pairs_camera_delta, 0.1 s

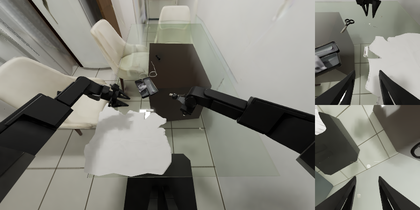R 176 38 613, 0 51 86, 53 -73 43, 42. L -176 -19 575, 84 31 45, -4 86 -51, 44. Base. Camera 609, 0 -51 -86

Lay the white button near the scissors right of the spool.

R: position x=+2 y=-2 z=+0 rotation rx=+0.1 ry=+0.3 rz=+0.1 grip=+1 | L: grip=+1
